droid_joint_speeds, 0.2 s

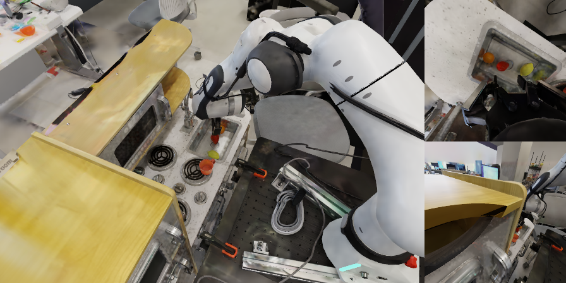R joints -26 66 -4 -91 23 162 -80, 563 -334 39, 10 0 -99, -51 86 -5, 59. Camera 240 315 922, 27 -53 -80, -89 -45 -1

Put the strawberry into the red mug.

[0.01, 0.00, -0.01, 0.00, 0.01, 0.00, 0.04, 0.32]
